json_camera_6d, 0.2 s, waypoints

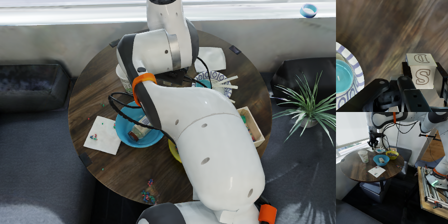R 1 -119 829, 3 39 92, -95 -28 15, 29. Camera 796, 0 -46 -89
{"arm": {"position": [0.001, -0.119, 0.829], "rotation": [-0.316, 0.877, -0.362, -0.948, -0.280, 0.150], "gripper": 0.029}}

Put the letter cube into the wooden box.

{"arm": {"position": [0.035, -0.097, 0.815], "rotation": [-0.224, 0.900, -0.374, -0.974, -0.198, 0.108], "gripper": 0.000}}
